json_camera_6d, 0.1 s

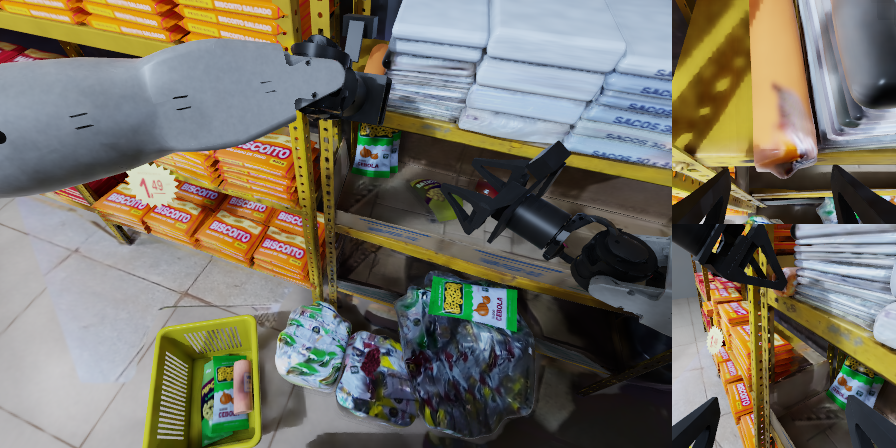R 194 -71 502, -67 -58 47, 74 -53 40, 75. L 42 -202 554, 30 -22 93, 94 25 -25, 61. Base. Camera 1241, 0 -60 -80
{"right": {"position": [0.194, -0.071, 0.502], "rotation": [-0.015, -0.620, -0.785, 0.744, -0.531, 0.405], "gripper": 0.075}, "left": {"position": [0.042, -0.202, 0.554], "rotation": [0.176, -0.945, -0.276, 0.937, 0.247, -0.246], "gripper": 0.061}, "base": [0.000, 0.000, 0.000]}

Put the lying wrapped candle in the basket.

{"right": {"position": [0.194, -0.071, 0.502], "rotation": [-0.015, -0.619, -0.785, 0.744, -0.532, 0.405], "gripper": 0.076}, "left": {"position": [0.043, -0.202, 0.557], "rotation": [0.176, -0.945, -0.277, 0.938, 0.246, -0.245], "gripper": 0.060}, "base": [0.000, 0.000, 0.000]}
